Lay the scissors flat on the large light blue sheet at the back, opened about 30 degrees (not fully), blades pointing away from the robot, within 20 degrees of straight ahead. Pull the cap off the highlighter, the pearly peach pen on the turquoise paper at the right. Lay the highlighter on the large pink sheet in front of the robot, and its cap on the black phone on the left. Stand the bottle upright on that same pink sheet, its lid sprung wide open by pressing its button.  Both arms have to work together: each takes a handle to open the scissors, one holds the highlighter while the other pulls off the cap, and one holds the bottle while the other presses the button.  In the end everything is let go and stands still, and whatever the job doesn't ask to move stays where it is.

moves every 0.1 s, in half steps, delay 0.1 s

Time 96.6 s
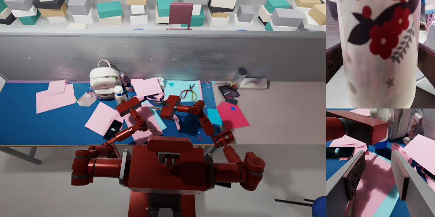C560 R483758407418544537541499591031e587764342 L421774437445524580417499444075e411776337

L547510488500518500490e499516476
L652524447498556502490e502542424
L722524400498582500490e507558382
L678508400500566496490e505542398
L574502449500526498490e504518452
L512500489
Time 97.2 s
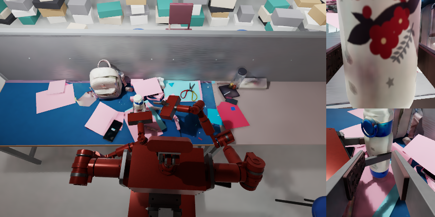C560 R483758407418544537541499591031e586764342 L457777421488525596401499487075e412784320

hold
hold
hold
R478496499e486492505
R438492499e463478514
R430490497e459474516
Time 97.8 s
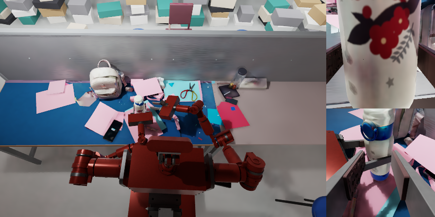C560 R479758407418544536541501591031e585764343 L458777420488525596401499488075e412785319

R464492496e478484509
R492496498
hold
hold
hold
R496510502500500500468 L500506500
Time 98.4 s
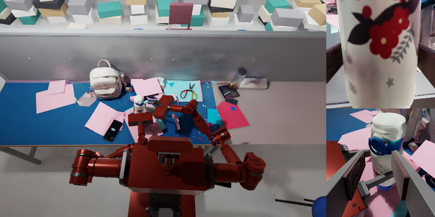C560 R472756406418543536540500591031e580761344 L458777420488525596401499487075e412785319

R492518502500500500468 L500512500
R490518502500500500484 L500514500e514508465
R488518503 L500514500e520510457
R488518503 L500516498
R488518505 L500514500
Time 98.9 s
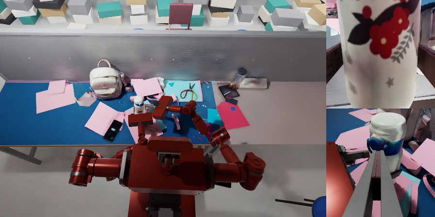C560 R470760408418544537541500591000e579761344 L458780420487525596401498487075e414786314

R486516507 L500508500
R486514509 Le513504477
R484510511 Le517504475
R485508513
R485504515
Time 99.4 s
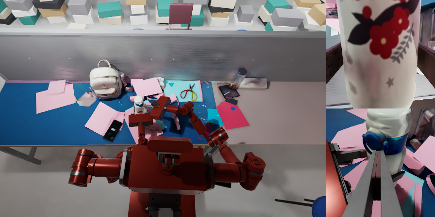C560 R467765410418544537541500591000e577761343 L458781420487524596401499487075e416786311

R487504515
R492502508
hold
R504500496
R509500488
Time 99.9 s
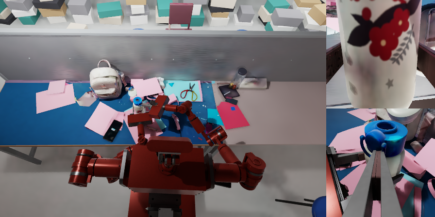C560 R464765412418544536540500592000e575760344 L456781421486524596401500485075e416786311

R511502485 L502500500500502500519e509502486
R511502485e518506501 L502500500500500498519e511502483
R514494489500500500540e518502505 L500502500500500500515
R514486493500500500540
R514480493500500500537 L500492492
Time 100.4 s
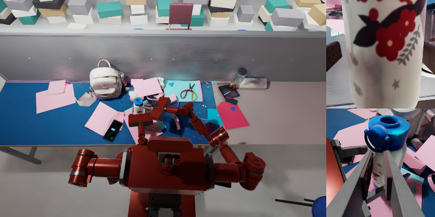C560 R467765408418544536541500591022e579761344 L458781420488524596401499487093e417787309

R514482493500500500517 L501486484
R514482495 L503484480
R514482495 L503484480
R516482495 L503482482
R516482493 L501484482
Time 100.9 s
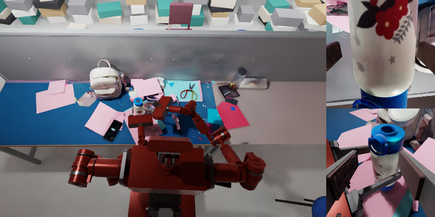C560 R471760406418544536540501591049e581761344 L458777416488524596401499488093e418787307

R514480493 L501484480e517500475
R514482495 L503484480e519500473
R514482495 L503484480
R516482495 L501484482
R516480495 L501484482
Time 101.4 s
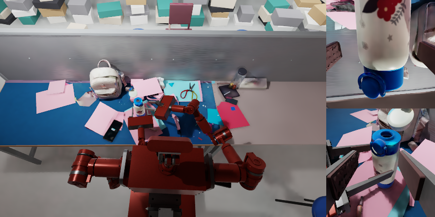C560 R474755405418544536540501591049e583760346 L459773411488524596401499488093e421787303

R514480493 L501482480
R508488496 L501490488
hold
hold
hold
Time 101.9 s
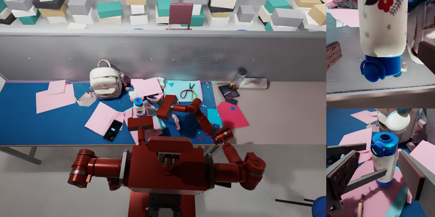C560 R477752404418544536541500591049e584760346 L459770408488524596401499488093e422787301

hold
hold
hold
hold
hold
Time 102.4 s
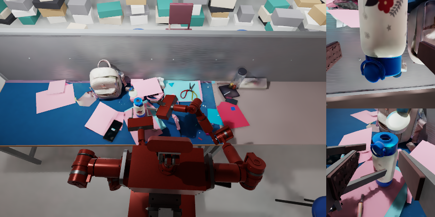C560 R477752404418544536541500591049e584760346 L459770408488524596401499488093e423787301

hold
hold
hold
hold
hold
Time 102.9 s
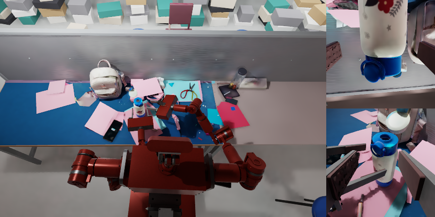C560 R477752404418544536541500591049e584760347 L459770408488524596401499488093e423787301

done
